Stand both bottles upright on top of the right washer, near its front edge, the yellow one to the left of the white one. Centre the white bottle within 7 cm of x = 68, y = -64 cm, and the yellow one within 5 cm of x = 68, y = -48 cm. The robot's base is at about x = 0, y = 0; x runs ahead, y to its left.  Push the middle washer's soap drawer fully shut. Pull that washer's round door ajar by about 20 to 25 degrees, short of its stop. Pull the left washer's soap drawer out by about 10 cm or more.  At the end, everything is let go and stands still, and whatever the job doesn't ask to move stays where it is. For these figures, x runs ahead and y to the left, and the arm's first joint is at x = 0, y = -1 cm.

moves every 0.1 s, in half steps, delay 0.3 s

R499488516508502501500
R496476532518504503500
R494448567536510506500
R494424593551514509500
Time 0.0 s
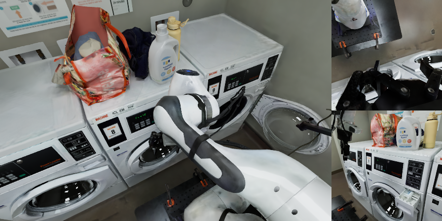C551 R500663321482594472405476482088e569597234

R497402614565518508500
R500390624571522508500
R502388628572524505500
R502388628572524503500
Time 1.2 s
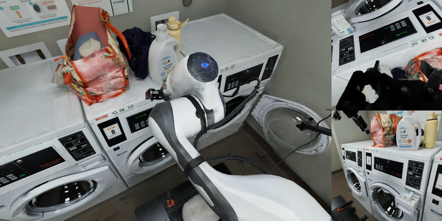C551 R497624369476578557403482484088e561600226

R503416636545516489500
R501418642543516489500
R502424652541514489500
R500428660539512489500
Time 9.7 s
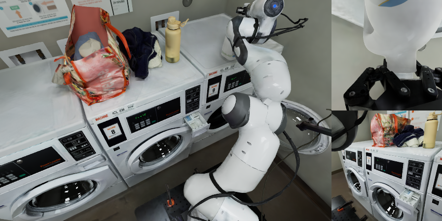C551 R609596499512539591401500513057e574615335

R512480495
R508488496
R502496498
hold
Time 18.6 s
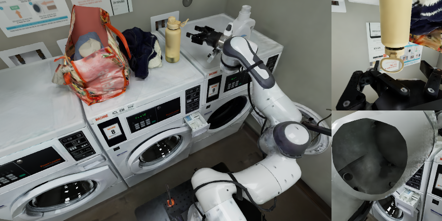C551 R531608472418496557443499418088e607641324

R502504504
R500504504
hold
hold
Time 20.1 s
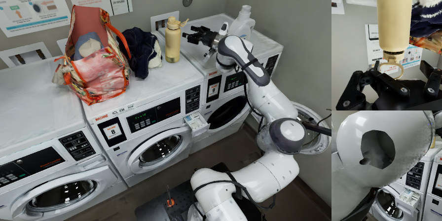C551 R523609476417498556444499417088e602639329

R446494566
R456498557
R473502544
R488506533
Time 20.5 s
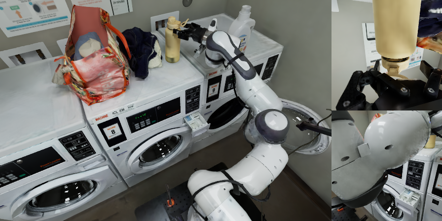C551 R512608483417497556444499417088e593639337

R498510524
R501512518
R499514516502500500493
R495516514502500500493
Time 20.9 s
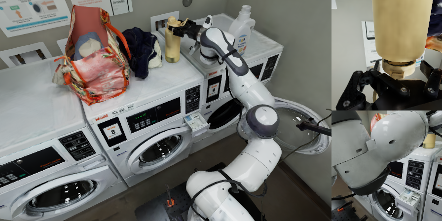C551 R509606487418496556444499417088e588638340

R493516512502500500460
R493512508502498500460
R496506504502498502460
R500504502502498502460
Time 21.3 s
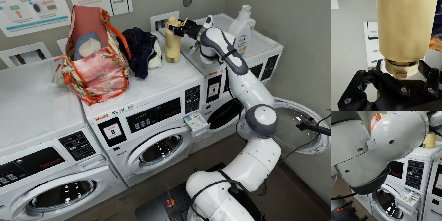C551 R509607488418497557443499418074e587638341

R502504502500498502460
R502504500500498502460
R502504500
R502504500
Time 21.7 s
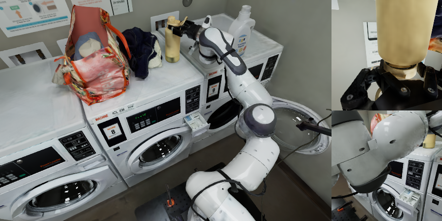C551 R508607489418497557443500418070e586638341

R502504500
R500504500
R500504500
R500504500
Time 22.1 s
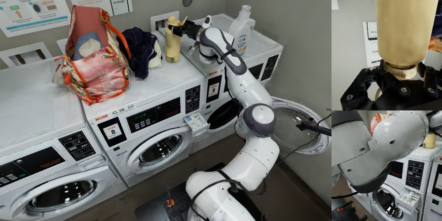C551 R508607489418496557443499418070e586639342

R500504500
R500504500
R498504500
R498504500
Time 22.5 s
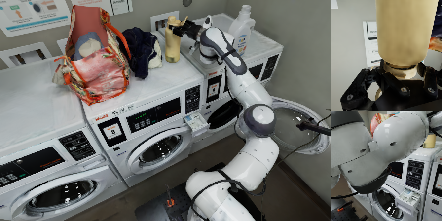C551 R509607489417496556444499417070e586639342

R504484498500504500490
R512464497500506500490
R538442496500514500490
R562422492500522500490
R607416487500532500490
R639416477500540498490
R656434464496542498490
R660454456494542500490
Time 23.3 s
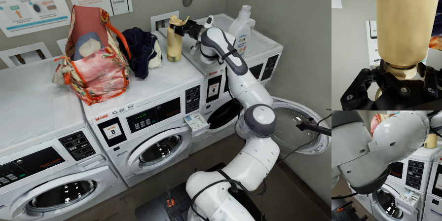C551 R518604491423494563437501423070e590637339

R655474454494540500490
R649488454494540502490
R638496457494538502490
R628496458494538502490
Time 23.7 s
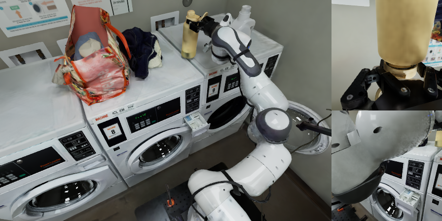C551 R541601490435494576424502435070e597635332

R598488460494530504490
R570480464494526504490
R532468468496516504490
R506460474496512504490
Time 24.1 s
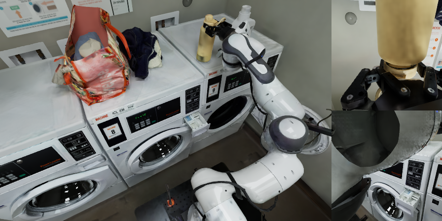C551 R564607487449495586414502449070e604634323

R494458476496508502490
R495458478496508502490
R495458478496508502490
R495458478496508502490
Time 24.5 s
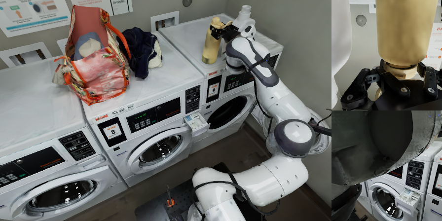C551 R569608486452495588412501452070e607634320

R493460478496506502490
R491466483
R491476489
R494486494
